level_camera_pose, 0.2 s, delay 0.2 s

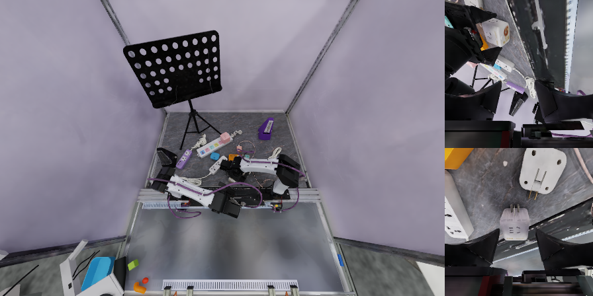R 75 891 252, 11 98 16, 83 0 -56, 87. L -22 800 154, 16 88 45, -40 47 -79, 77. Camera 941, -1 88 48, 100 1 0
R519723313511598516583500444087 L494700288516588545460547421077

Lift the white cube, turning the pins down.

R518726315509598517583502445087 L494700288516588545460547421078
